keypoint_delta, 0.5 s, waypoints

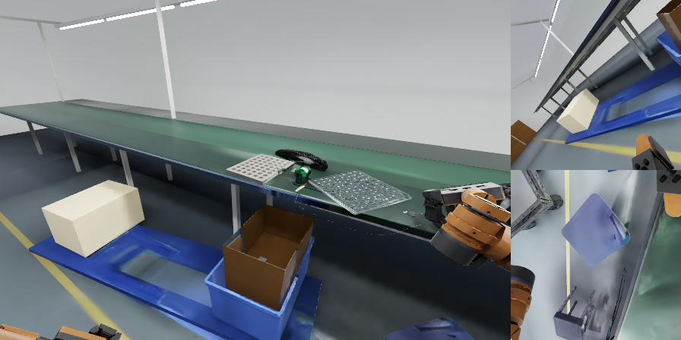R 621 478 630, 7 97 -24, -93 -3 -37, 37, tips -96 -77 145, -96 -112 143, -72 -131 146, -37 -90 43, -19 -109 34. L -498 783 492, -27 38 88, 96 7 26, 151, tips -94 46 167, -183 208 115, -159 232 111, -37 91 42, -18 109 35. Base. Camera 492, 0 40 92, 100 1 0

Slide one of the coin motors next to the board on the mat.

R499499502496501500504501503t500499499i500500500m500499500r499499499l500500500 L500500500t500500500i500500500m500500500r500500500l500500499 B500500500
